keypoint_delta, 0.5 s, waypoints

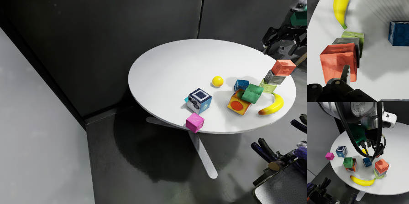R 502 317 552, 0 100 2, -96 -1 27, 88. Camera 524, -6 71 70, 100 8 0

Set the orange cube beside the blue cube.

R562509488498499500505502492
